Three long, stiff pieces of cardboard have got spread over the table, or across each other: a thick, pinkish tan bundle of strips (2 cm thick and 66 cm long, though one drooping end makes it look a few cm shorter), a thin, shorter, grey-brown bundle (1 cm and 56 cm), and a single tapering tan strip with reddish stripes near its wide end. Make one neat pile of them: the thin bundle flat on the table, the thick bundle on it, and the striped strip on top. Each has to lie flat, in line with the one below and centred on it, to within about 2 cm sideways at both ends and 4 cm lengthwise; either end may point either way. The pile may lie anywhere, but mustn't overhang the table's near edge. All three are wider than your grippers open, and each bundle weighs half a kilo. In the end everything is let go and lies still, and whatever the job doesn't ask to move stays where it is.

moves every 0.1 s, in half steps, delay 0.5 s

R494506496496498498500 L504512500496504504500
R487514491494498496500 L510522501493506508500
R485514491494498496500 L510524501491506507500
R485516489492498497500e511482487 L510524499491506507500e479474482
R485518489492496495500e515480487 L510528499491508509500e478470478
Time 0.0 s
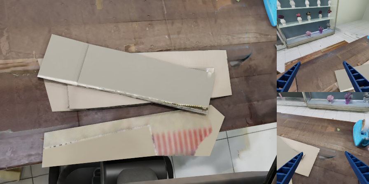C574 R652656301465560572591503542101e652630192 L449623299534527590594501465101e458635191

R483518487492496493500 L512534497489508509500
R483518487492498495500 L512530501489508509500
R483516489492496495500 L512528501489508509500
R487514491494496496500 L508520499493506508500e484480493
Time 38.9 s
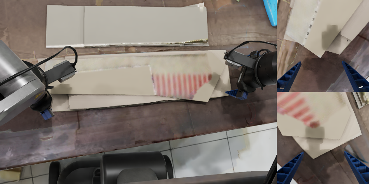C574 R631700293493600503542500591097e668600243 L476701277506600505557500418099e435601231

R505502492500506500500 L498500498
R505502490500510500500 L498500498
R507502488500510500500 L496500498500498500500
R507502490500506500500
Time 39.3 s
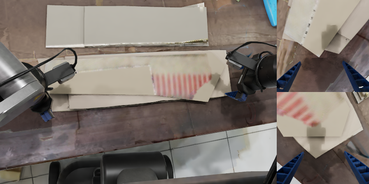C574 R631700291493600503549500587097e669600242 L476701276506600505557500418099e435601231

R504502494
hold
hold
hold
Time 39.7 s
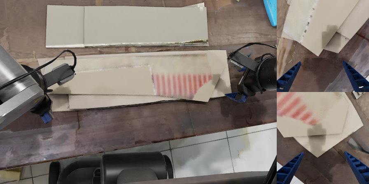C574 R632700289493600504554500584097e669599240 L476701275506600505558500418099e435600230

hold
hold
hold
hold
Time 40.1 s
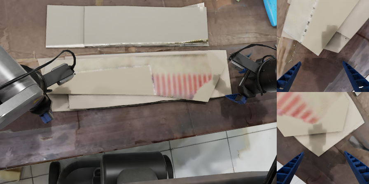C574 R632700288493600505556500583097e670599239 L476701275506600505558500419099e435600230

R498508500 L502508500
R498516502 L502516500
R496526500 L506526498
R496530498 L506530496
R494532496 L506530496
R496520496 L504520498
R498516496 L504516498
R498518498 L504518500
R488516499498500500495 L516514501500500500495
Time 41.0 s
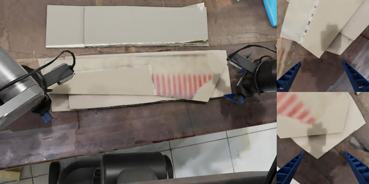C574 R632704289493600505556500583097e669601240 L476704275506600505559501419099e435602230

R478510500498500500495 L524508504500500500495
R480504504500500500495 L522502504500502500495
R482500503500500500495 L520500504500502500495
R480500498500500500495 L522500502500502500495
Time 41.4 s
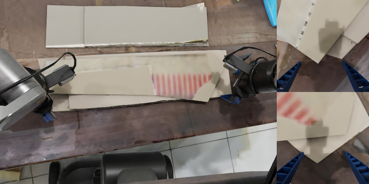C574 R631708289493600505556500583097e668604240 L476708276506600505559501419099e437606230

R476500496500498500495 L524500502500502498495
R472500496500498502495 L526500500500502496495
R468500498500498506495 L528498500500502496495
R468492500500496506495 L528492500500504496495
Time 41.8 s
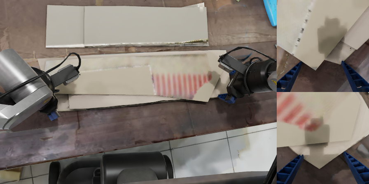C574 R629709289494600505557500582091e667606241 L479710276506600505559501420093e438608232

R470486500500496506508 L528486502500504494508
R470476500499498508500 L530476504502504494500
R470468502501498508500 L530466506503504492500
R469472506502498506500 L529470510503504492500
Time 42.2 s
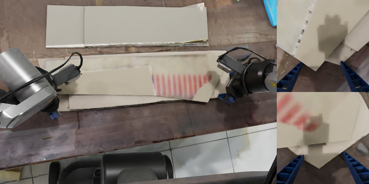C574 R629709289497600505557498582088e666606242 L479710276503600505560502420090e439609232

R469478506502498506500 L527476508502504494500
R470480504501498508500 L530478506502504494500
R470484504501498508500 L530484506503504492500
R470490504501496508500 L530490506503504492500
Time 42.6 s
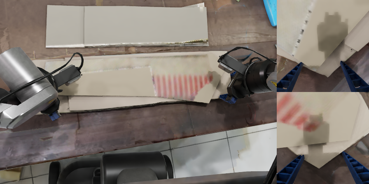C574 R629707288497600504557499582088e667605242 L479707275502600504560501420089e438608233

R470494504501496508500 L530494506503504492500
R470496504501498508500 L530494506503504492500
R470496504501498508500 L530494506503504492500
R470496504501498508500 L530494506503504492500
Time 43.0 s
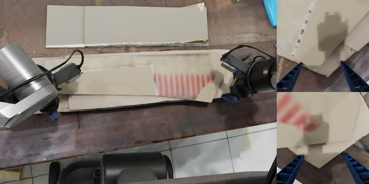C574 R629703288497600504557498582088e667603242 L479704276502600504560502420089e437606233

R470496504501498508500 L530494506503504492500
R470496504501498508500 L529494508503502492500
R470496504501498508500 L529494508505502492500
R470496504501498508500 L529494508505504492500
R470496504501498508500 L530494506503504492500
R470496504502498506500 L530494506503504492500
R470496504502498506500 L530494506503504492500
R469494514501496508500 L527492518503504492500
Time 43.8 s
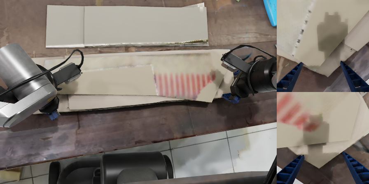C574 R629703288497600504557498582088e668603242 L479703275502600503560501420089e437605233

R466494524501496508500 L526492530503504492500
R466494531501498508500 L525492538504502494500
R465494533499498508500 L525492536502502494500
R465494533502498506500 L525492536503504492500
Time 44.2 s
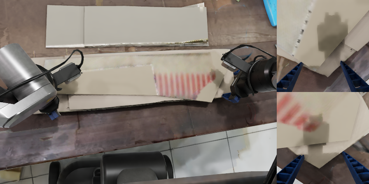C574 R629703289497600504558498582088e668603242 L479703275502600504560501420089e437605233

R465492533502498506500 L525492538503504492500
R466494531501498508500 L525492538502504494500
R466494524501498508500 L526492528504504494500
R466496524502498506500 L526494526503504492500
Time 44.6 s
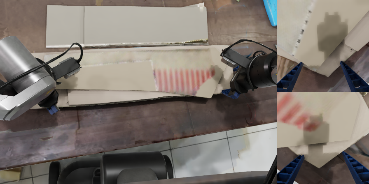C574 R628702292497600504557499582088e666604244 L479703280502600504560501420089e438606235

R466496528502498506500 L526496532503504492500
R466496531501498508500 L525494540504502494500
R466496529499498508500 L525492538502502494500
R466494531500498506500 L525492536503504492500
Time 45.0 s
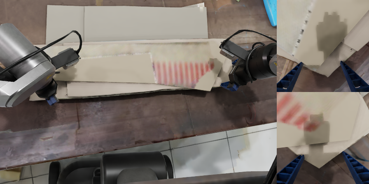C574 R628702298497600504557498582088e664605247 L478702285502600504560501420089e440607238

R465494533502496506500 L525494538503504492500
R465494533501496508500 L525494538502504494500
R466496524501498508500 L528494530502502494500
R466496526502498506500 L526494530502502494500
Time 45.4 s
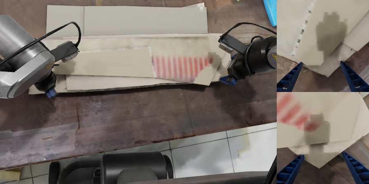C574 R627702303497600504558498582088e661606250 L477702290503600504560502420089e441608240

R466496529502498506500 L526494532502504494500e514494525
R466494531502498506500 L525494536502504494500e514494527
R464496529499498508500 L523494538502504494500
R464496531499496508500 L523496536502504494500
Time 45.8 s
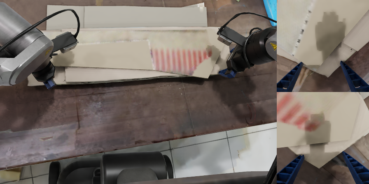C574 R626702308497600504557499582088e659608253 L477702296503600504559501420089e443609243

R466496531502498506500 L526496534502504494500
R466494531502498506500 L526496534502504494500
R466496526500496506500 L526496530502504494500
R466498526500498506500 L526496530502504494500
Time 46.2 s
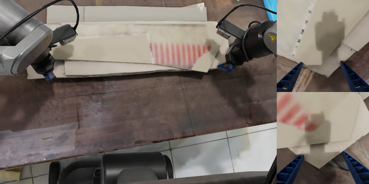C574 R626702314497600505558498581088e655609256 L476702302503600504559501420089e446608247

R466498529502498506500 L526496532500504494500
R466498531502496506500 L525496536500504494500
R466498531502496506500 L525498536502502494500
R464498531500498506500 L525498536502502494500
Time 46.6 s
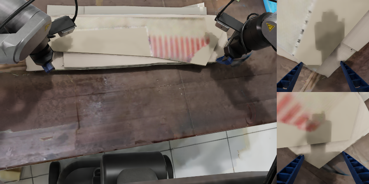C574 R625702319497600504558498581088e651610260 L475702307503600504559502419089e449609251

R466498529500498506500 L525498536502504494500e524494526
R466498522502498506500 L526496528502504494500e518492521
R466500520502498506500 L526498526502504496500
R466504522502496506500e470494520 L526502526502504494500
